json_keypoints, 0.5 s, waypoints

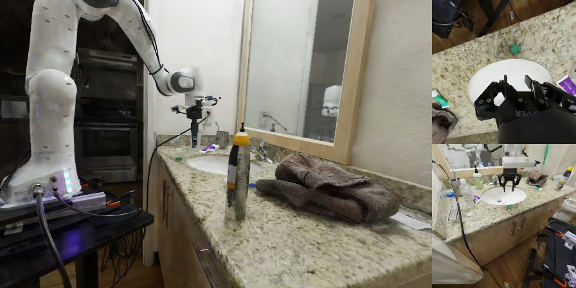R 514 -151 85, 2 -4 -100, 76 65 -1, 54. Camera -241 -822 242, 80 58 -15, 59 -80 5
{"arm": {"points": [511.2, -145.8, 204.8, 485.5, -174.5, 85.3, 541.8, -126.9, 84.5]}}

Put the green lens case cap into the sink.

{"arm": {"points": [465.2, -88.4, 185.5, 438.9, -119.4, 66.0, 503.4, -74.8, 66.0]}}
